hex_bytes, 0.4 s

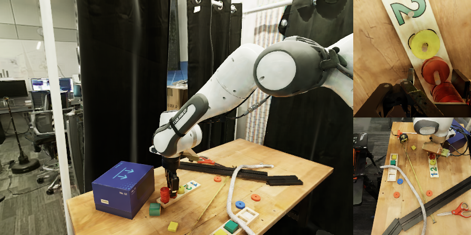R -32 500 727, 0 100 0, 29 0 -96, 52. Camera 537, -1 24 97, 100 2 0

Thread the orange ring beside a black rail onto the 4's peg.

80F8216818008008005DE
